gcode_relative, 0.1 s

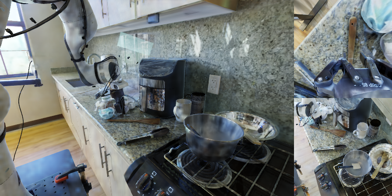R 508 292 46, 12 -11 -99, 66 75 0, 45. Camera 134 -414 420, 59 74 -33, 78 -62 -1

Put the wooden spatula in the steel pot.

G91 G1 X0.2 Y0.4 Z0.1 A0.0 B0.0 C0.0 S46.0
